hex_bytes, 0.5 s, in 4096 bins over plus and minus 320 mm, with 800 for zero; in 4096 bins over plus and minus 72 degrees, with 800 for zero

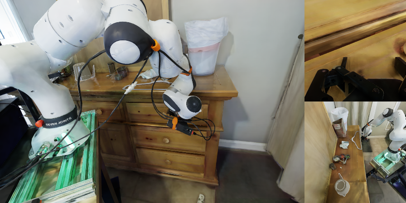R 98 548 791, -13 68 73, -88 -42 23, 88. Camera 347, -5 46 88, 99 11 0

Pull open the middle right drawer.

9E38157477EA80581E002
